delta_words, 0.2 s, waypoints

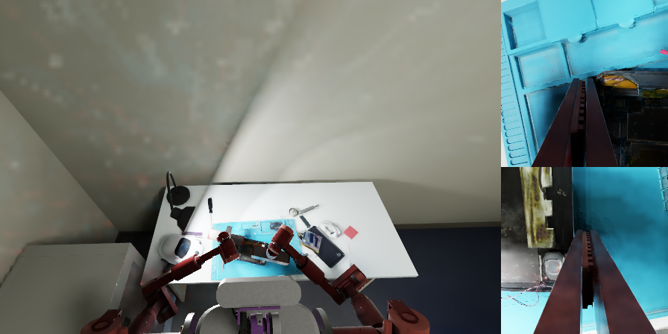R 93 1135 451, -1 97 26, 98 6 -19, 0. L -106 1128 556, -1 90 44, 98 10 -17, 0. Camera 1159, 0 73 68, 100 -1 0

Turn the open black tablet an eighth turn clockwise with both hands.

R left 4 near 26 cw 13 tipleft 1 L right 29 away 15 cw 13
